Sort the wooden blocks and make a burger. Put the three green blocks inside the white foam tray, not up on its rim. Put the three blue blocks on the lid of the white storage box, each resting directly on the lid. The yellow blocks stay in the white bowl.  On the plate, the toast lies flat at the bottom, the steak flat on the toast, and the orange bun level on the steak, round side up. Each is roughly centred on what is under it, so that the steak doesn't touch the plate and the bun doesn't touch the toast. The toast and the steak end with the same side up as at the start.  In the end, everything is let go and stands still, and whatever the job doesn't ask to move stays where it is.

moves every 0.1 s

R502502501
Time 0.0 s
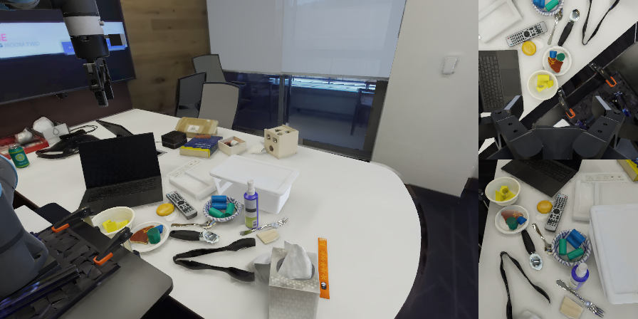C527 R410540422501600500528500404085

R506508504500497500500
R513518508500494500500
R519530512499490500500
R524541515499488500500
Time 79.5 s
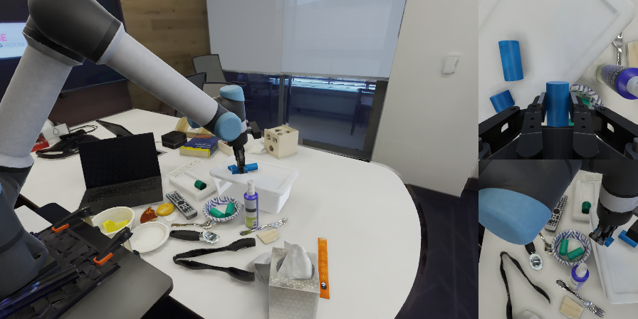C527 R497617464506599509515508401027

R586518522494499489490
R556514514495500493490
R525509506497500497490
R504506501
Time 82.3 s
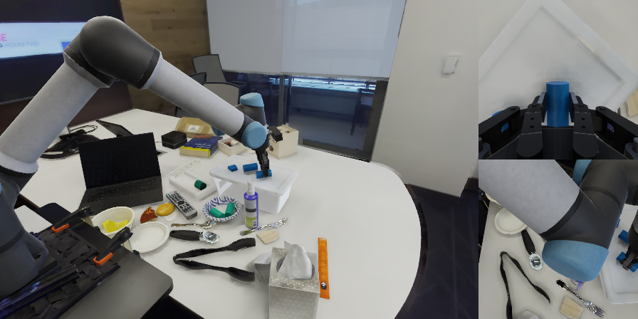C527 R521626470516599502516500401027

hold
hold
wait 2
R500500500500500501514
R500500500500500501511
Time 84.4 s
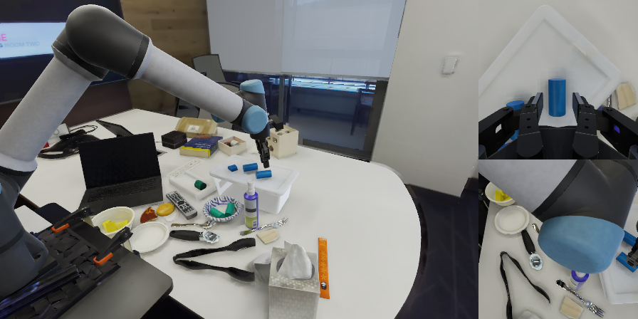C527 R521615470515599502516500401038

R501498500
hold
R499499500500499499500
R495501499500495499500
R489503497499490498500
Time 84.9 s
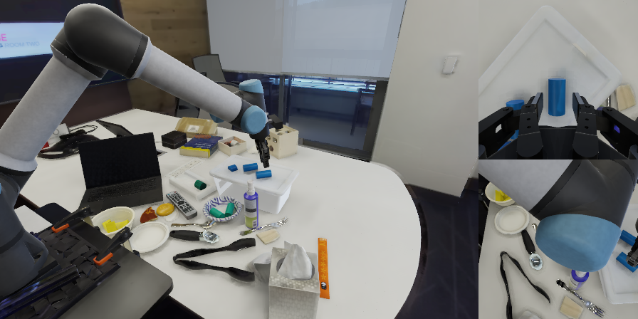C527 R520614469516599503519499402038

R483505495497484498500
R477507493496480497500
R473508491495476497500
R468509489495473497500
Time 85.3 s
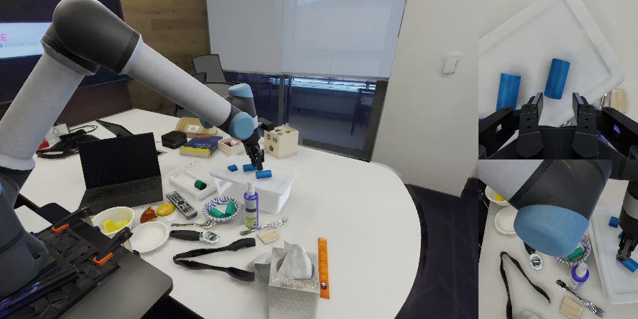C527 R512617467519598502544494410038

R465508487494471496500
R462508486493470496500
R461508484493469496500
R460508483492469496500
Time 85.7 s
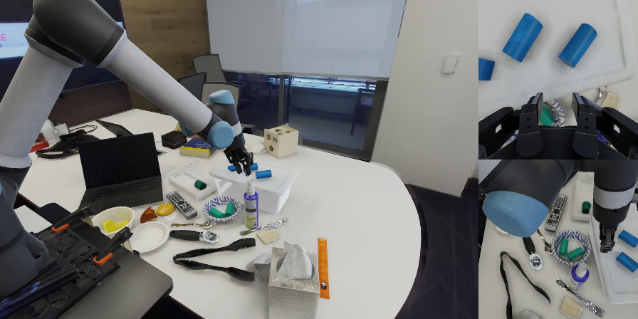C527 R500620462522598502570486430038

R461506483493470496500
R462505483493472496500
R465504484493474497500
R468504485493477497500
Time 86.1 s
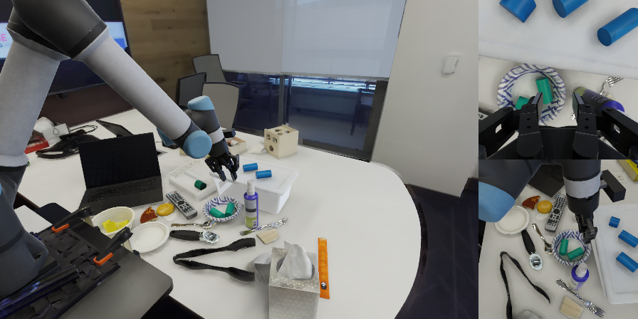C527 R486622456526597502589477461038

R474502488494481497500
R480502490496486498500
R488501494498491499500
R494501497499496500500
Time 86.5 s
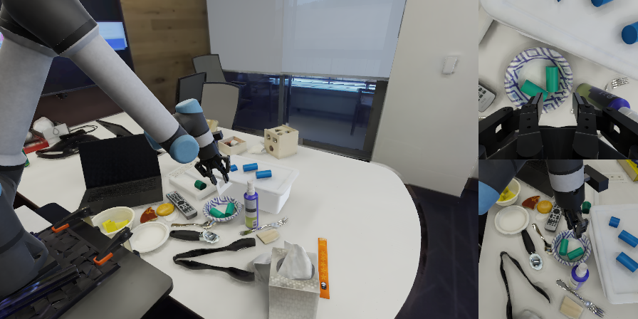C527 R478623452528596502594473481038

R498500499
hold
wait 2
R502514501
R508544502
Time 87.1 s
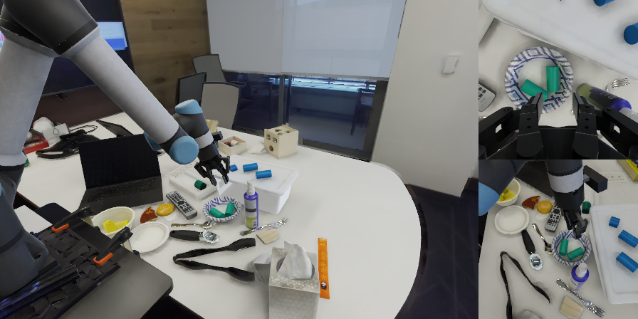C527 R479625453528596502594473482038

R511572502
R509569500
R503539499
R501512499
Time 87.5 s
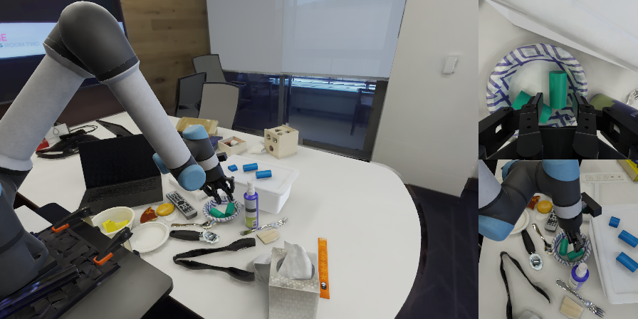C527 R481645453528596502594473482038

R500502499
R500502499
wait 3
R502506500
R503509500
R503510501
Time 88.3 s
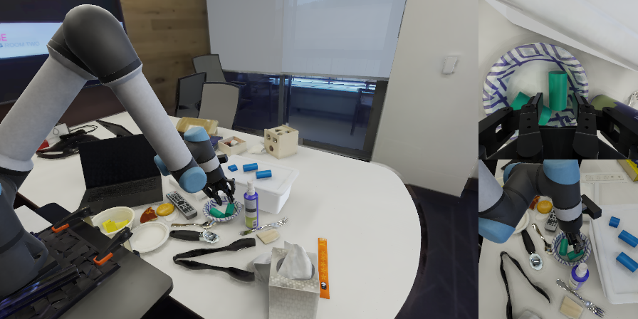C527 R482647453528596502595473482038

R503509501
R503509501
R502509500
R502508500
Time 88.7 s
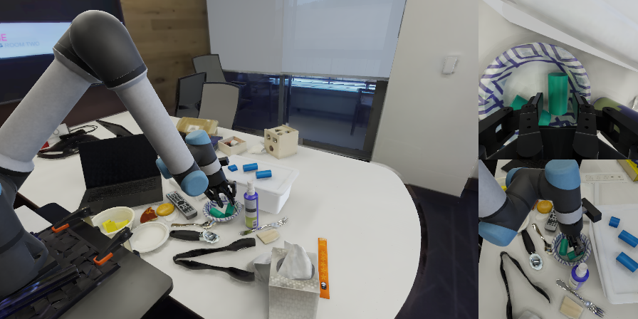C527 R482650453528596502595473482038

R502507500
R502506500
R502506500
R502505500
